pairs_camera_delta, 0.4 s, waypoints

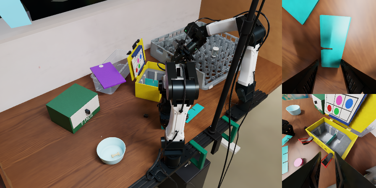R 180 -171 1303, -75 63 18, -36 -62 70, 29. L 118 141 1156, 0 74 67, 3 67 -74, 50. Camera 881, 0 -75 -66

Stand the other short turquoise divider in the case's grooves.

R: rotation rx=+0.0 ry=-0.1 rz=-0.1 grip=+1 | L: position x=+0 y=+9 z=-3 rotation rx=-1.4 ry=+0.3 rz=+0.7 grip=-50
